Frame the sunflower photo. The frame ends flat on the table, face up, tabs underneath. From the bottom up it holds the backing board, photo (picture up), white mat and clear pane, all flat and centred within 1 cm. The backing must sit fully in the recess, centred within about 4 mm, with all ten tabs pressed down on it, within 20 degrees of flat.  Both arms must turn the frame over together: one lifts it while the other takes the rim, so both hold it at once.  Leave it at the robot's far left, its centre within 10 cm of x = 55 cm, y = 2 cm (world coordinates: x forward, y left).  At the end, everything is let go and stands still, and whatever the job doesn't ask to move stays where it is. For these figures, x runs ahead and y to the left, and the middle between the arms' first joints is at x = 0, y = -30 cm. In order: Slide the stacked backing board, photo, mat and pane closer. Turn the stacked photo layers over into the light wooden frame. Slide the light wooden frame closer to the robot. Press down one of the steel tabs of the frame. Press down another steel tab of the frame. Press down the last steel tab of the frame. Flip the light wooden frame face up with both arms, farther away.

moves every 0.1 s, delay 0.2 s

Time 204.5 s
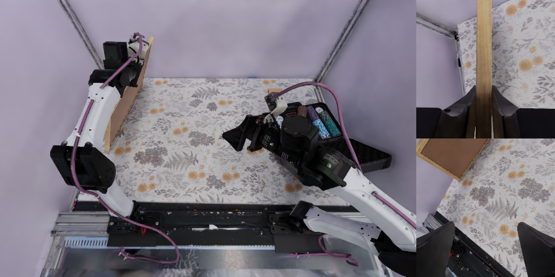C560 R516630331435528571574547549079 L422641401488552585586548483016

R521519507509495479500 L512528492498496519490
R518518507508495480500 L513531492498496520490
R521518508509496481500 L516534490498496521490
R524517509509496480506 L519538488498495523490
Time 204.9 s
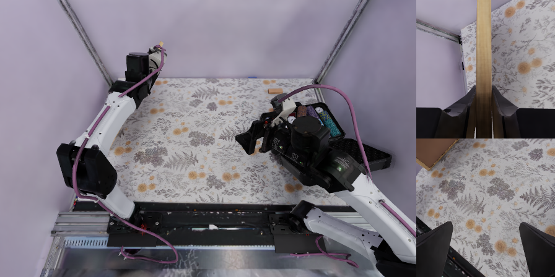C560 R524634333440532573580529553082 L430646400483547586580558484016

R525516509510496480506 L518540488498495523490
R523514509509496481500 L516540489498495523490
R514513507506496485500 L515544491499494523490
R505510504503495490500 L514547492499494524490
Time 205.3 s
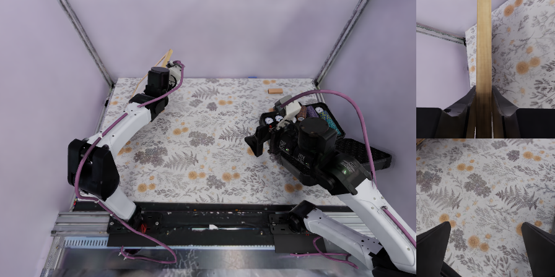C560 R533637335445534577583511555088 L439654398477541588570570486016

R498507503501495494500 L512547493499493524490
R496507503500496496500 L510550493499493524490
R497506504499497497500 L509552493499493524490
R497506504499498497500 L507551491499493523490
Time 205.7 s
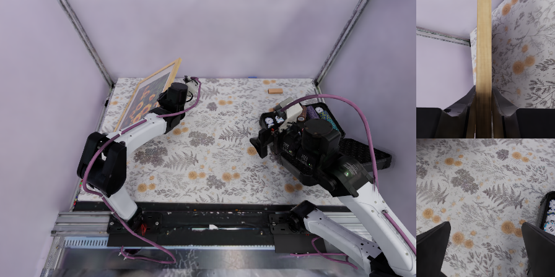C560 R536638335447534577582501557088 L449665397470532590556582489016

R497505504499498498500 L506552490499493524490
R497504503 L504554490499493524490
R498502502 L502551490499493522490
R499501501 L500550490499494521490
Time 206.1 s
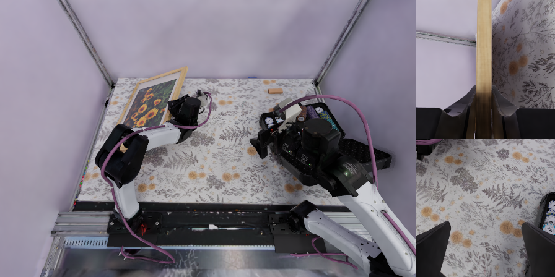C560 R536639335446535576581500558088 L454676396465524591543590492016

R500499501 L499549490499494520490
R500498500 L497541490498494512514
R500497500 L497533489496494504506
R500498500 L495527489494492495511
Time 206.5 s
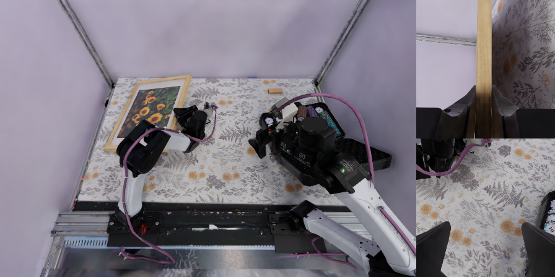C560 R535640336446537575581500559088 L458689396461515591526596495016

R500497500 L493529490491491490500
R500497500 L493533490487490489507
R500497500 L492532491486489489500
R500497500 L493530491485488491505
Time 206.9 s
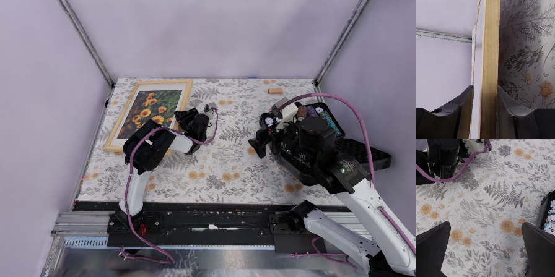C560 R535640336446537575581500559088 L458694395460519590536593497027

R500498500 L492529491485488493500
R500498501 L492527490485489495500
L490529489485491497500
L494531486486493502500
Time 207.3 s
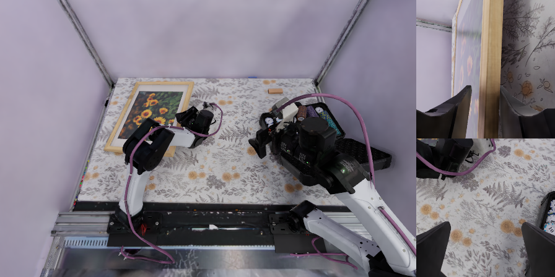C560 R535640336446536576581500559088 L459698396456531584552585496033

L497530485487495505500
L501529484488496507500
L502527484488497508500
L503523484489498509500
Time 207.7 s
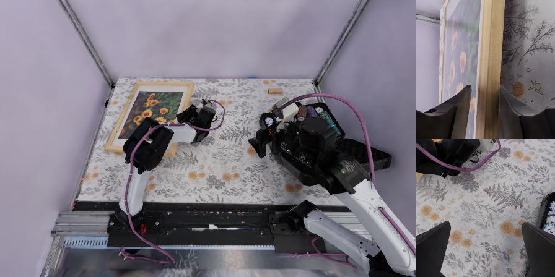C560 R535640336445536576581499559088 L460700396455536581558582496033

L504520484490498510500
L502518484490498510500
L500517484490497511500
L499516484491497512500
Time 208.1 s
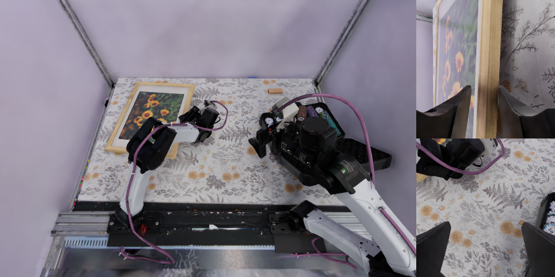C560 R535640336445536576581499559088 L464702395456539581559580494034

L498516484491497512500
L495516484491497512500
L491518484490497513500
L488523482488497514500
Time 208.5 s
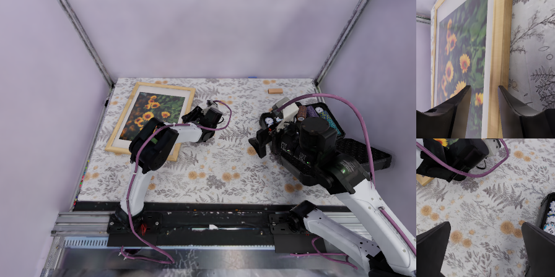C560 R535640336445536576581499559088 L467700396457537582561579496034

L487525481487498514500
L488525481487498514500
L488525481487498514500
L489524482487498513500
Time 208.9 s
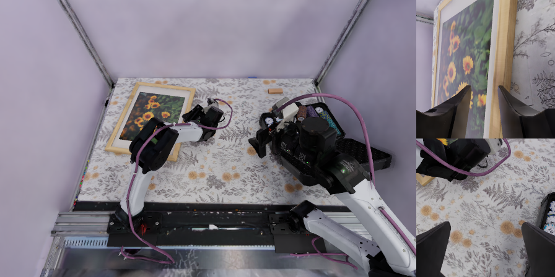C560 R535640336445536576581499559088 L467700396456537582561580497034

L490520484489499511500
L490512487491500509500
L492505491493500506500
L493502493495500505500
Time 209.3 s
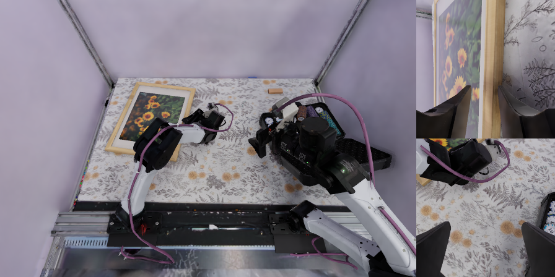C560 R535640336445536576581500559088 L466705393452538579555583493034

L493502494495500504500
L494501496496500503500
L494501497497500502500
L495500498
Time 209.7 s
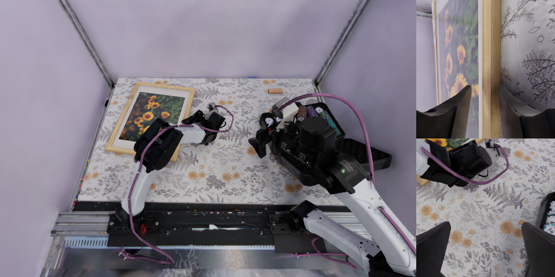C560 R535640336445536576581500559088 L466706392451540578553584490034

L497499499
L498499499
hold
hold
